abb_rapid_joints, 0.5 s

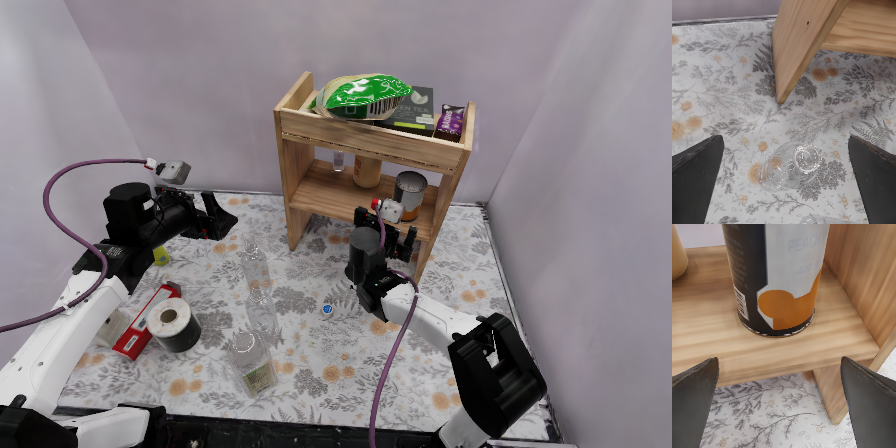R joints 35 94 58 31 62 2, 434 -184 244, 89 -46 -2, -46 -89 3, 85. L joints -4 71 67 -14 20 -9, 388 215 306, 87 -40 -30, -33 -91 26, 85. Camera -110 -50 866, 66 1 -75, 4 -100 3
T_ROB_R: MoveAbsJ [34.7,94.2,58.4,31.3,62.3,2.4], vmax, fine, tool0;
T_ROB_R: g_MoveTo 85.0;
T_ROB_L: MoveAbsJ [-4.4,71.3,67.0,-14.3,20.0,-9.4], vmax, fine, tool0;
T_ROB_L: g_MoveTo 85.0;

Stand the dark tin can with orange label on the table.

T_ROB_R: MoveAbsJ [34.1,95.0,60.0,31.0,62.3,2.1], vmax, fine, tool0;
